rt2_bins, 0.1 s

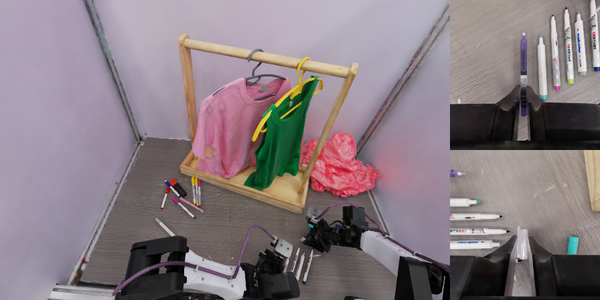R 247 -228 37, 31 70 -64, 91 -42 -2, 14. L 139 -79 51, 70 -34 -63, -46 -89 -3, 9. Camera -104 59 864, 68 4 -73, 7 -100 1

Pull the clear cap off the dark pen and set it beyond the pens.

0 127 128 125 128 132 128 255 128 129 124 131 128 129 255
